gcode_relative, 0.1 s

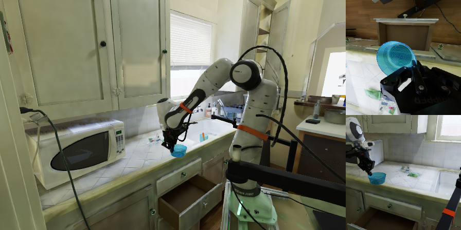R 425 -127 95, -7 -23 -97, 38 89 -24, 4. Camera 48 813 581, 36 -90 -24, -93 -37 0

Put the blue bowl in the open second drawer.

G91 G1 X-12.7 Y3.3 Z-22.6 A-0.6 B0.0 C0.9 S0.0
